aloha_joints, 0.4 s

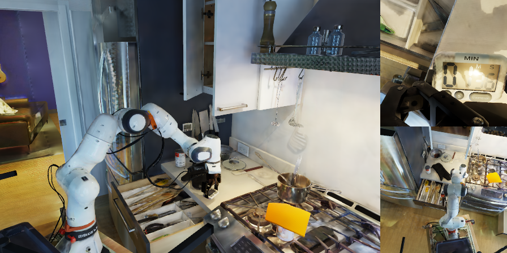R joints -9 34 -15 -101 13 135 62, 614 -253 46, 0 0 -100, 100 -5 0, 85. Camera -476 -932 842, 76 58 -30, 60 -80 0
[-0.156, 0.601, -0.261, -1.757, 0.228, 2.348, 1.081, 0.97]

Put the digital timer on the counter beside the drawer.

[-0.171, 0.718, -0.250, -1.637, 0.235, 2.343, 1.088, 0.52]
